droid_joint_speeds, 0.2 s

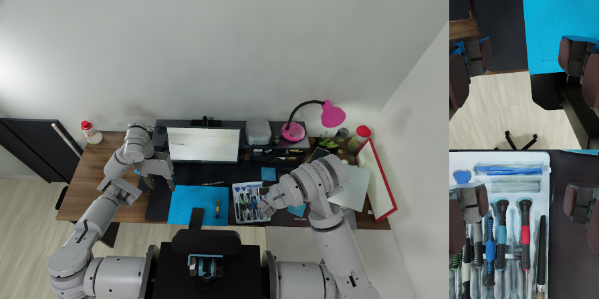R joints 41 115 97 111 161 9 -141, 505 -235 49, 42 6 -91, 8 -100 -2, 101. L joints -150 -89 129 -110 -66 142 -77, 440 271 207, 0 0 -100, -13 -99 0, 93. Camera -104 -39 1334, 57 1 -82, 3 -100 1

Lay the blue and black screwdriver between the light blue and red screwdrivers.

[-0.05, 0.00, -0.02, -0.01, 0.02, 0.03, -0.03, 0.00, 0.00, 0.00, 0.00, 0.00, 0.00, 0.00, 0.00, 0.07]
